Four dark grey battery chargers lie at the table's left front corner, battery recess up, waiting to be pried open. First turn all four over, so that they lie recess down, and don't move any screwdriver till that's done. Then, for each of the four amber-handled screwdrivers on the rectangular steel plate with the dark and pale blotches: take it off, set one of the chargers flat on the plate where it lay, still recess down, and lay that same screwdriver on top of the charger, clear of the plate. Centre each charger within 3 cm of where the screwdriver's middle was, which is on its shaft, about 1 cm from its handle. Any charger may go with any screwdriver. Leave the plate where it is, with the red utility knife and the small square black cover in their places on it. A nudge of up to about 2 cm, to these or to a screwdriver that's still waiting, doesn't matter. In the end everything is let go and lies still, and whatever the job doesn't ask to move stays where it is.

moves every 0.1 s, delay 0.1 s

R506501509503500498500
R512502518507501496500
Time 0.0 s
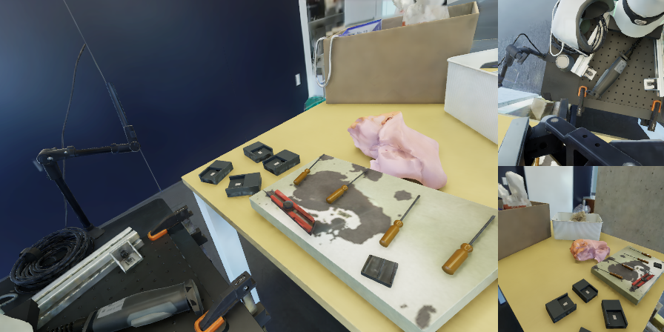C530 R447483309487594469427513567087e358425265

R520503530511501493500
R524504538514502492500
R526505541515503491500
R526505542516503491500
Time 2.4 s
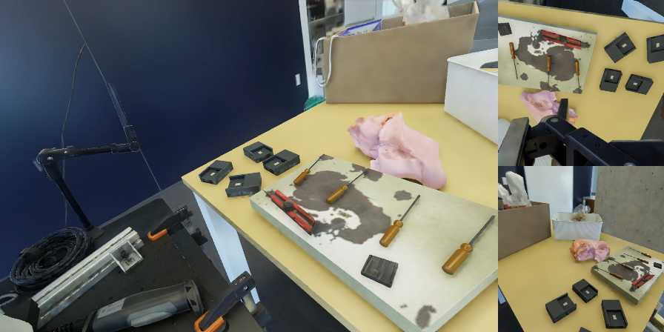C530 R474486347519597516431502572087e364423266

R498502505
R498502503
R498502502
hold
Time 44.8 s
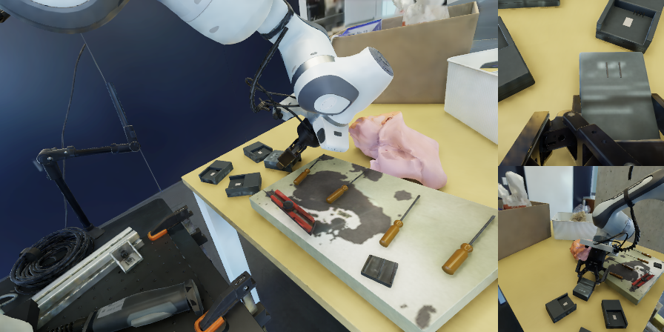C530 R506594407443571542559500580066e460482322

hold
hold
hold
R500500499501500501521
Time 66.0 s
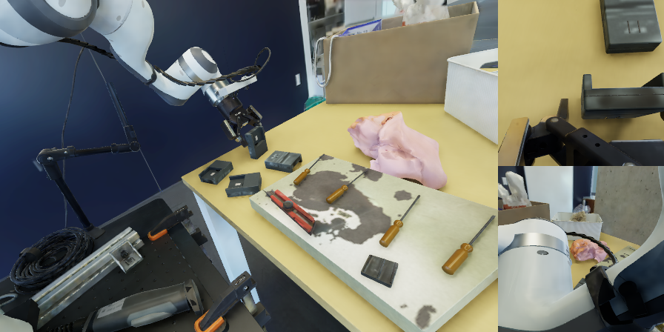C530 R490587433544582463436499423087e423479358

R500498498
R500499497
R500499497
R499499498
R499499498
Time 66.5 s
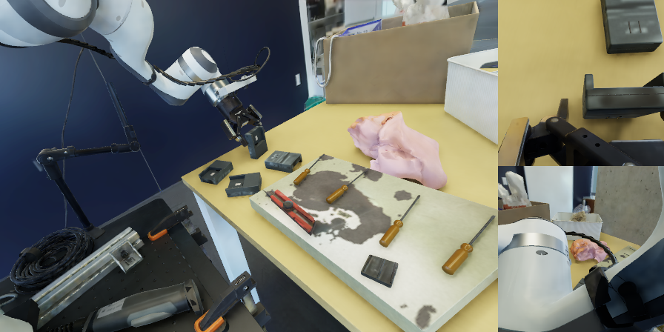C530 R490587433544582463436500423087e423479358

R499499498
R498499498
R499499498500500500460
R499500498500500500460
R499499498500500500460
R499499498500500500460
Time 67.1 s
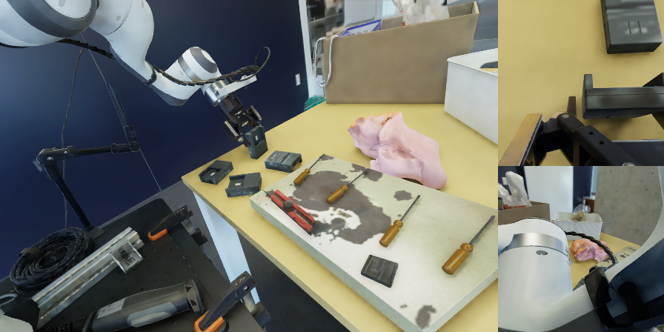C530 R490587433544582463436500423066e423479358

R499498498500501500460
R499498498500500500460
R499489499502500502460
R499480499503500504490
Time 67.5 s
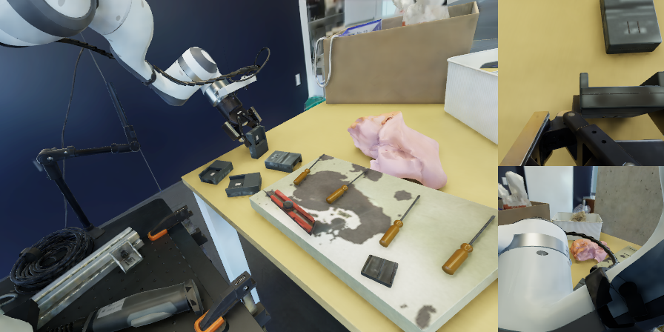C530 R490587433544582463436500423066e423478357

R499479500508500510490
R498481499512500516490
R497489498516499521490
R498495496517499523490
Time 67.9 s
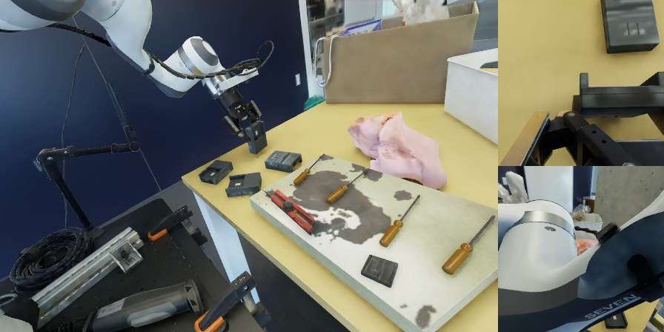C530 R490582434536589471435501424066e427472353

R497499495518498524490
R495501496518498524490
R494501498519498524490
R494500500519497523490
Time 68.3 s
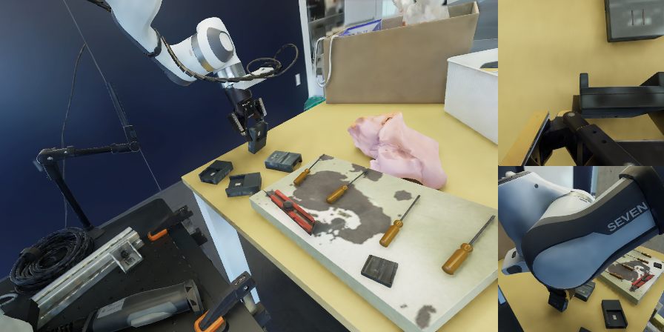C530 R491584432514598487434500425066e436466344

R495499502519497523490
R496498502520497523490
R497498503520498522490
R499499505521498522490
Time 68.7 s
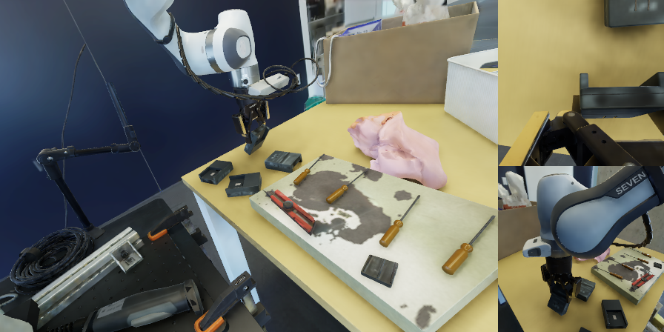C530 R489584431494600502435498424066e444465336

R501501506521498522490
R502503509522499522490
R504504510523499523490
R505504511523499523490
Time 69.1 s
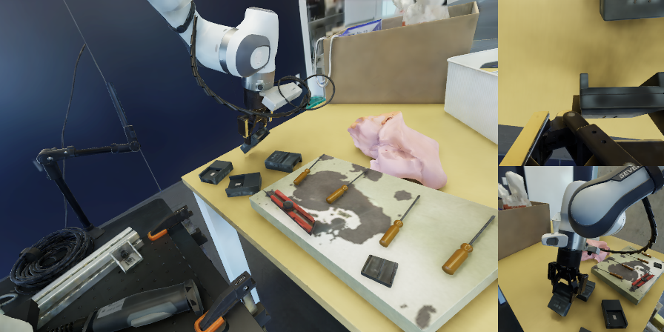C530 R487584430471593521436497424066e453468325

R507503511523500523490
R508501511523500523490
R509500511522500522490
R511500511522500522490
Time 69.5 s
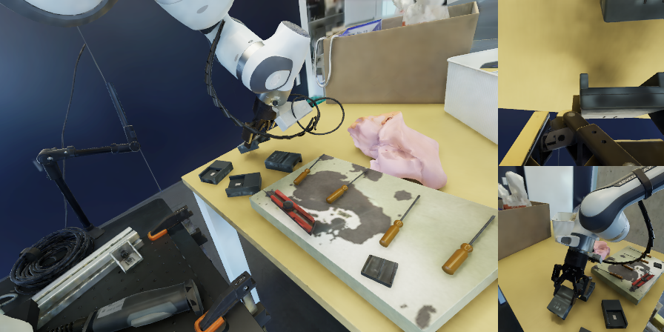C530 R486586430454582535436497423066e460476318

R512503511520500520490
R513506511519500518490
R514510511516501513490
R514511510513501509490
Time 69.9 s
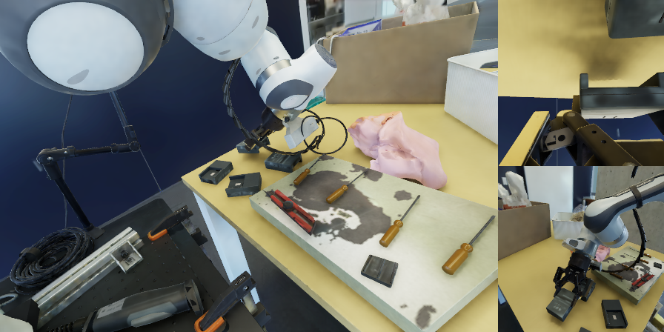C530 R486589430440565546437496423066e464488314

R513510508510501506490
R513507507508500505490
R513504506507500504490
R514504505507500503490
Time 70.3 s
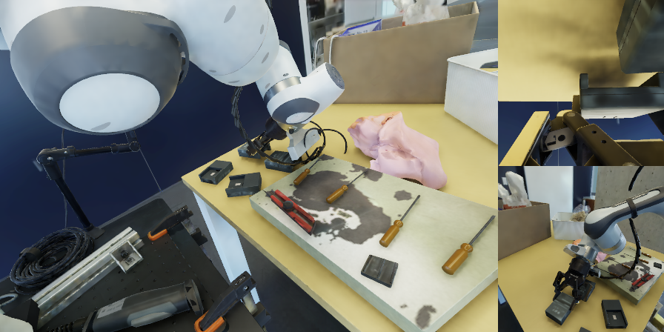C530 R486592431437561548437497423066e465495314

R513506505506501502490
R513507504506501501490
R512505503505501501490
R513502503505501501490
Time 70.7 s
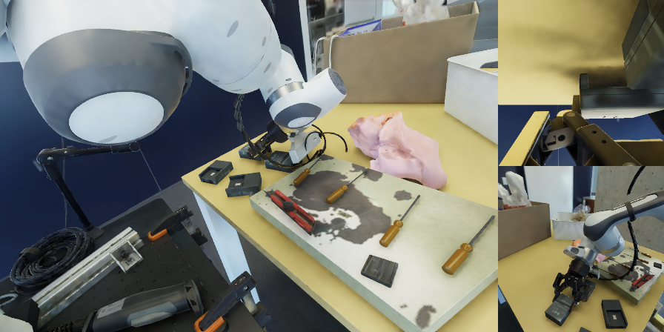C530 R486594432437560549437497423066e465497315

R513501503505501501490
R513501503505501501490
R513501503505501501490
R513501503505500501490
R512500502504500501490
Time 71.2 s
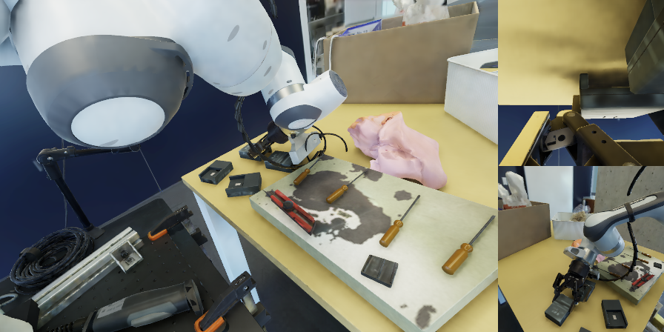C530 R486594432437559550437498423066e465498315

R512500502
R510499501
R507499500
R503499500
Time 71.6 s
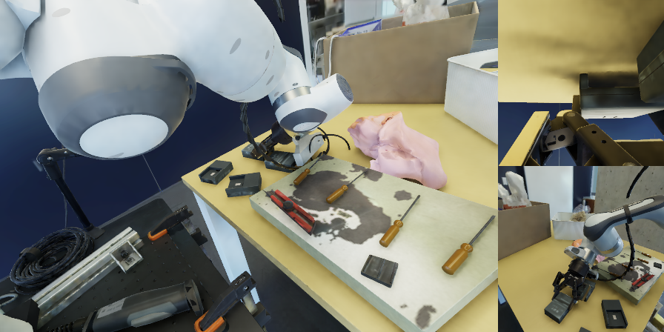C530 R489595433436557552437500423066e464501316

hold
hold
R499500499
R499500498
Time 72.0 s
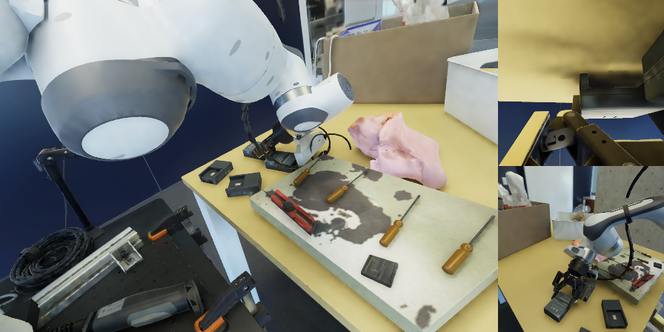C530 R489594433436557552437500423066e464501316

R499500498
R500500498
R499500498
R499500498
R499499498
R499499498
R499499498499500500521
R499499498499500500521
R499498498499500500521
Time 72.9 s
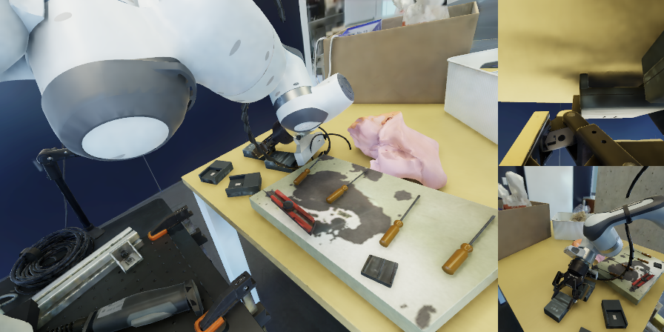C530 R489595433436557552437500423073e464501316

R499497498499500500514
R499486497499500499505
R499475495
R496471482497495497500
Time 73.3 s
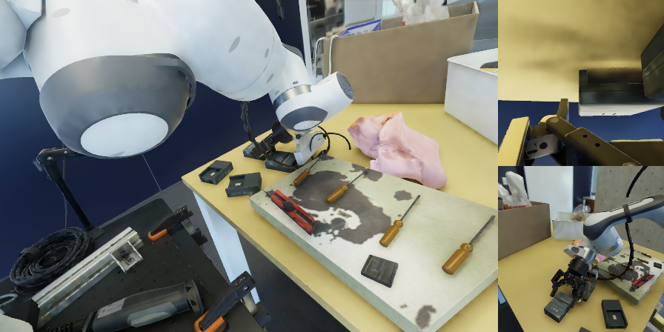C530 R489593433436557552437500422087e464500316

R493471470495491495500
R489479458494487492500
R487488450493484490500
R485496446493482488500
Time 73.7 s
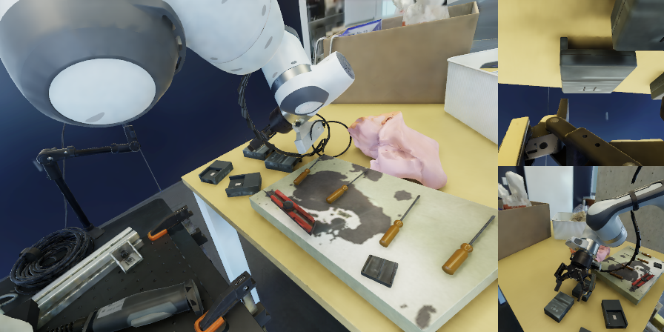C530 R487585425434562543445500417087e465489312

R484500445494480488500
R484501446494480487500
R484500447495480487500
R485499449496480487500
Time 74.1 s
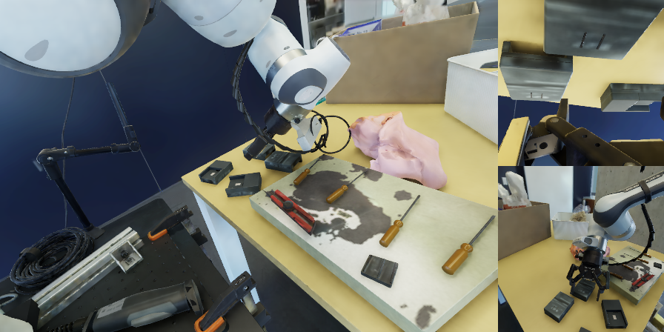C530 R483586409435571527460498408087e465479308

R486498453497481487500
R489497464498485489500
R491498470500486490500
R493499477501488490500
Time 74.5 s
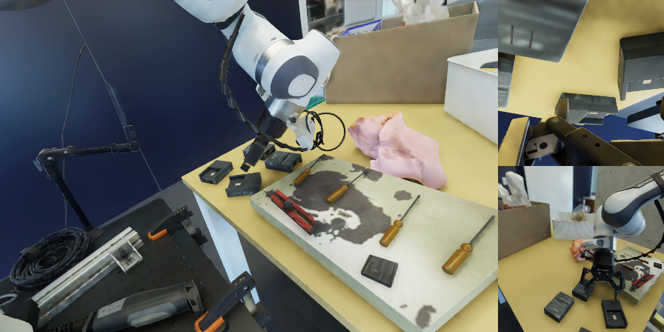C530 R479586396438577514475497403087e463471304

R495500482502489491500
R497501487502491491500
R498501491502492492500
R500502495503493492500
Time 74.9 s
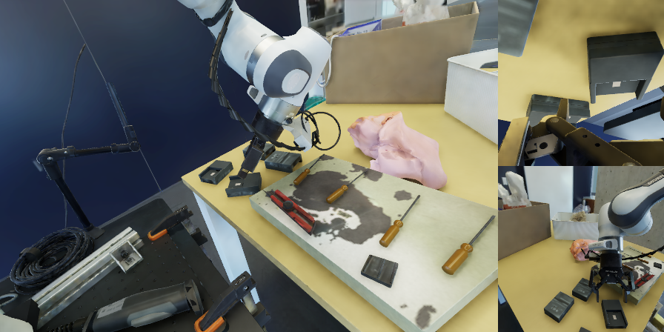C530 R477587389440580508482496402087e462466302

R501503498503494493500
R501504500504494493500
R502505501504495493500
R502505503504495494500
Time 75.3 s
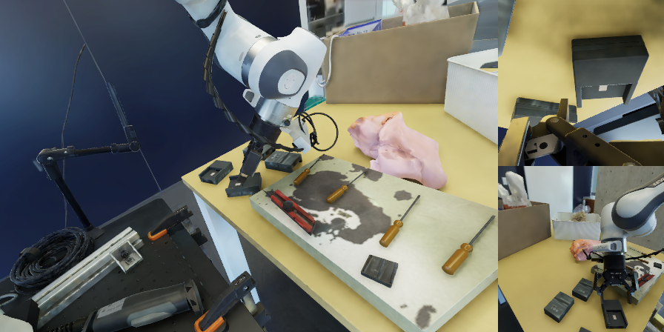C530 R477588386442581505485496401087e461464302

R503502505504496495500
R503500508504497495500
R504499510504497495500
R504499510504497495500
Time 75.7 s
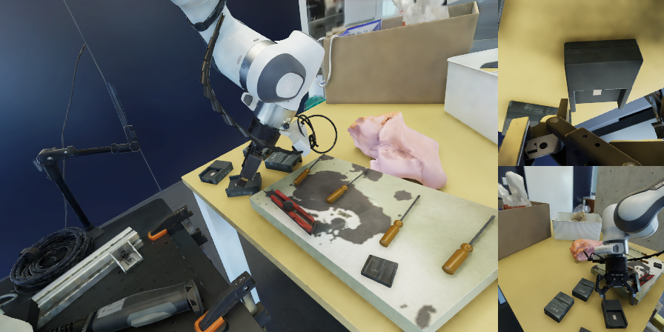C530 R476589384442582505487496401087e461464301

R504498510504497495500
R504499511504497495500
R503498510503498496500
R501498508502498498500
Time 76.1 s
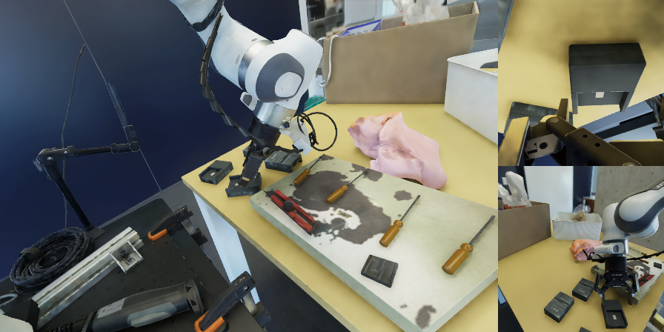C530 R477589386445583506488499401087e461463301

R500498505
R500499502
hold
hold
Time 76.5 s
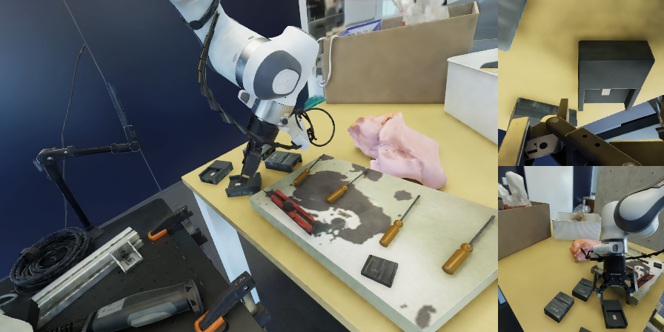C530 R477588387446584506490500401087e461463301

hold
R501507500
R501511501
R500515501
R500517501
R500517502
R500517503
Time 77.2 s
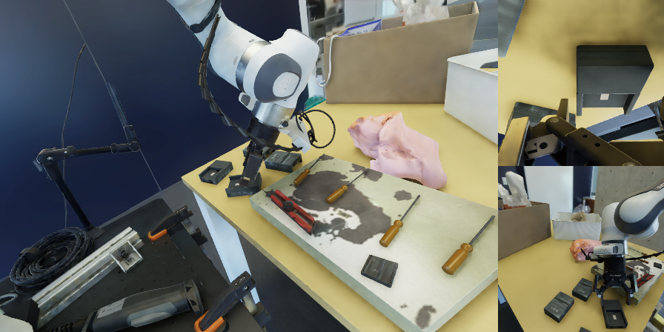C530 R477590386446584506490500401087e461463302

R500517503
R501517504
R501515504
R502512504
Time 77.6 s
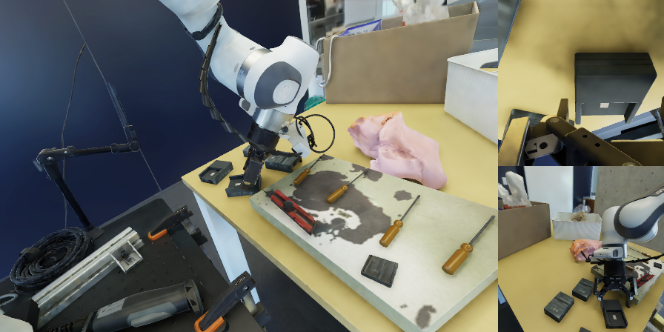C530 R477593386446584506490500401087e461465302

R502509504
R503508504
R503507504
R503507504
R502507504
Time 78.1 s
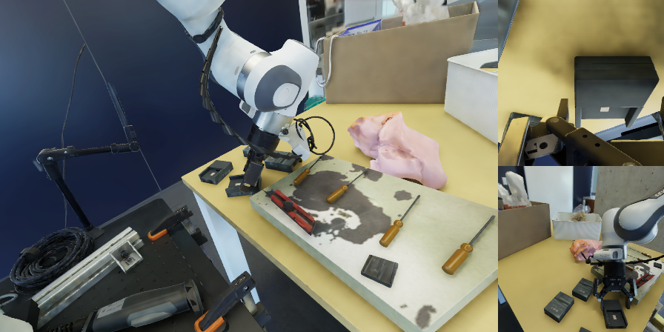C530 R477594386446584506490500401087e462466302

R502505504
R501503503
hold
hold
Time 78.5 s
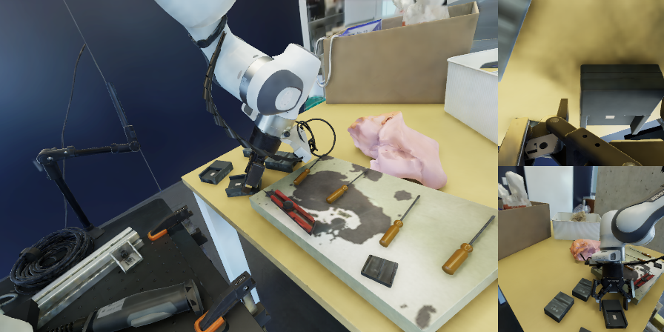C530 R477596388446584506489500401087e462468303

R500498498
R499498498
R499498497
R498498497
R498498497
R498498497
R498498497
R498498497499500500460
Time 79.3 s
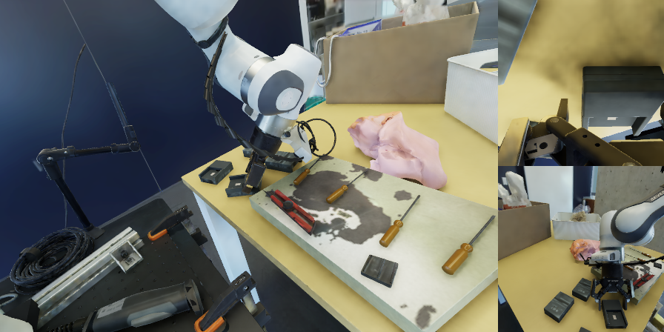C530 R477596388446584506489500401087e463468303

R499499498499500500460
R499498498499500500460
R499498498500501500460
R500498499500501500460
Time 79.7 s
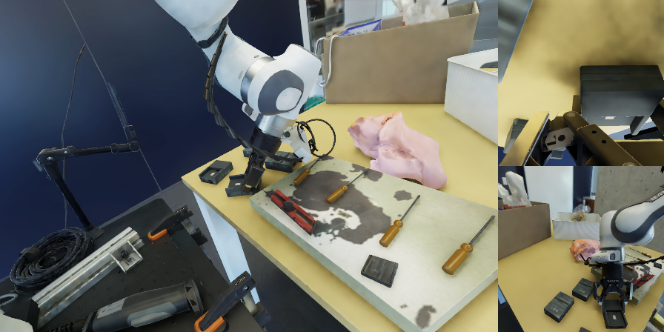C530 R477596387445584506489500401066e463468303

R500498499500501500460
R500487499500501499460
R501476499500502498490
R503471500499505492490
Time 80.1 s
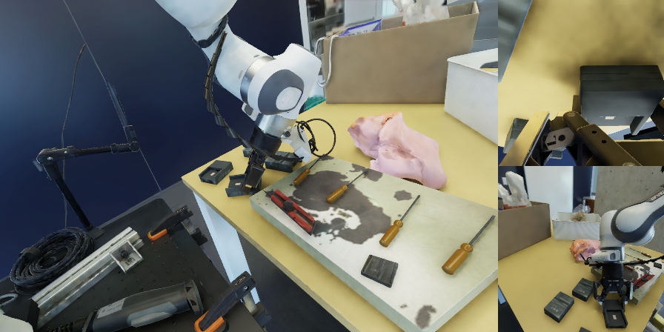C530 R478595387446584506490500401066e461466303

R504468501498508487490
R505475502497511481490
R504482501496513478490
R505488500495513476490
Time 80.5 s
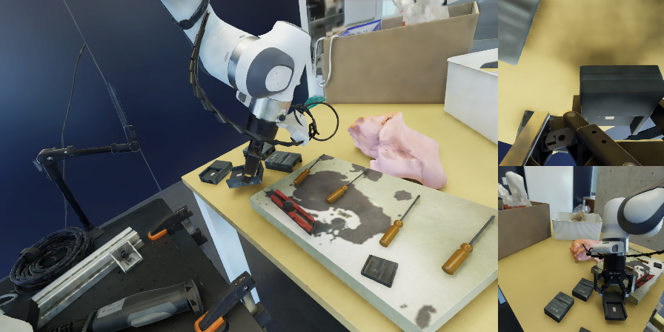C530 R481588388459591507482500402066e457457303

R506493499494514475490
R508494499493514475490
R508493500493514475490
R509492502493514475490
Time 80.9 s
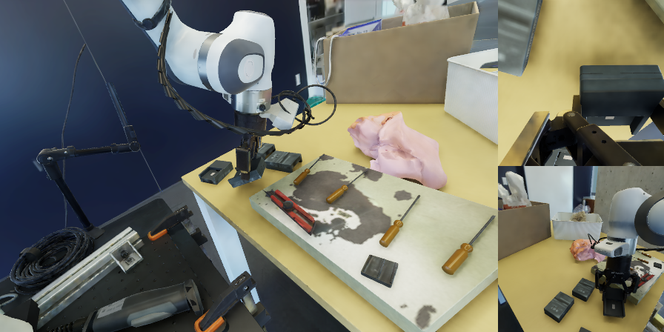C530 R483587387482598504470498405066e448447307

R509491503493514475490
R509490504493514475490
R508490505492513476490
R508491506492513477490
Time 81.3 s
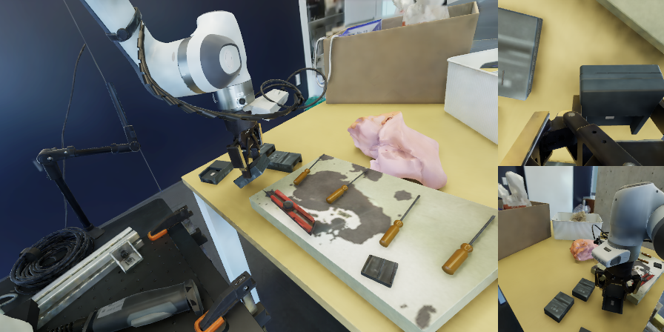C530 R486585386503600495459497409066e440442314

R507492507492513478490
R507494505491513479490
R508495504489514479490
R510495505488514479490
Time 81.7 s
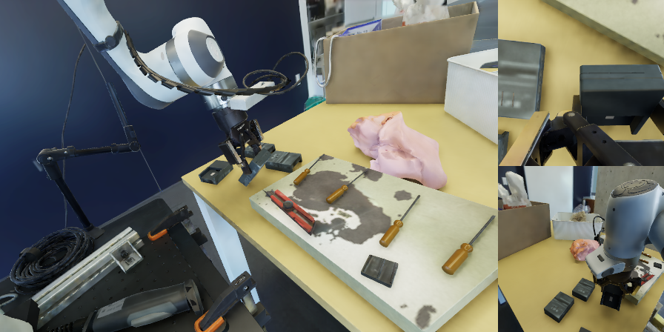C530 R488583385526595481447498415066e432440323

R511496507488513479490
R511498509487513480490
R511502509486513480490
R512506510485513481490
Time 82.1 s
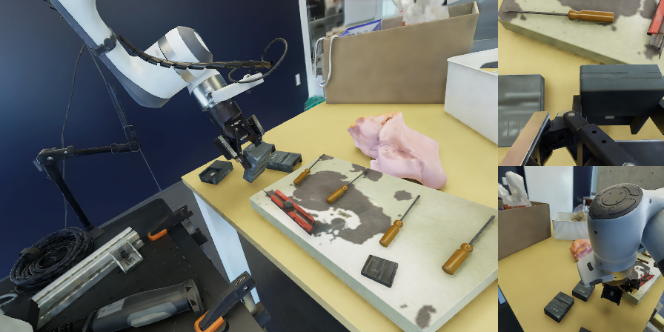C530 R491578384539586466437498422066e427441329

R512509511485512481490
R512511512486511483490
R512512512486510484490
R511515511487509486490
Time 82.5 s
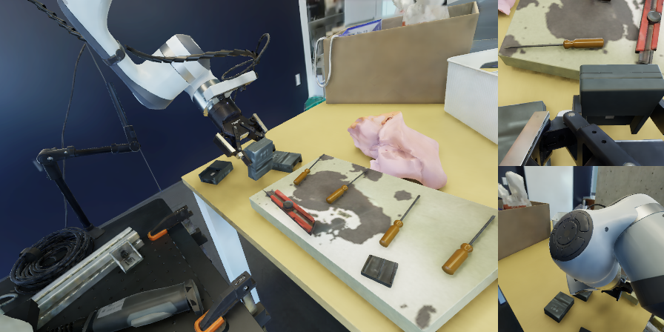C530 R493576383548571449428498431066e425447338

R510517511488508487490
R508522511491507489490
R505525511493505492490
R503525510495504494490
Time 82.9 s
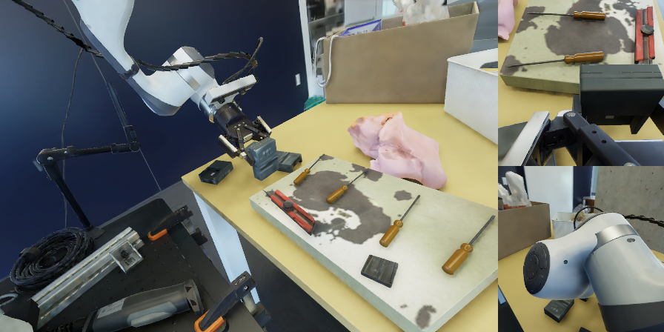C530 R496578384550559437422498437066e424457347

R502523508497503495490
R501522507498502496490
R499521507499501497490
R498520507
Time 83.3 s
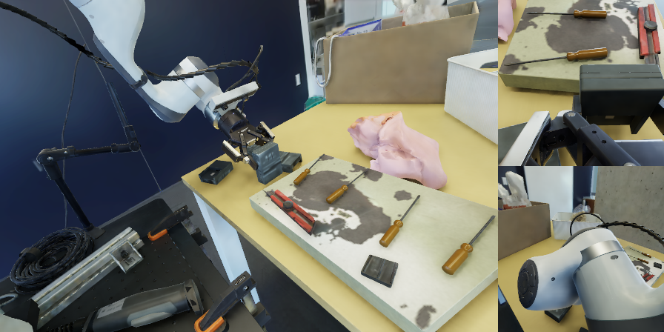C530 R497581384551556434421499438066e425462350

R498518506
R498515506
R498514506
R497513506
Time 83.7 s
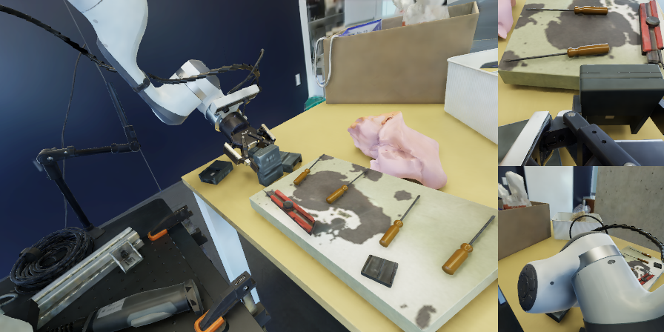C530 R497582385551556434421499438066e425464350

R497512505
R497511504
R498508503
R500504502
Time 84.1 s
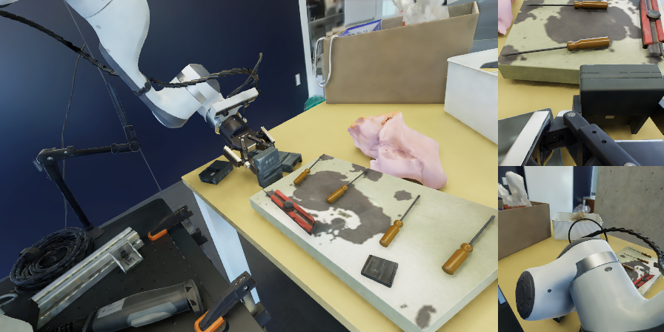C530 R496585386551555434421500439066e425466352

hold
R501498500
R501497499
R500498499
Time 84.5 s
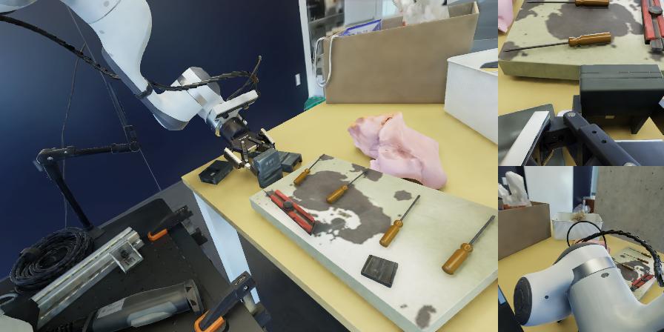C530 R496586386552554434421500439066e425467352

R500499498
R500499498
R499499498
R499499498
R499499498
hold
R499499499500500501521
R499498499500500501521
R498498499500500501521
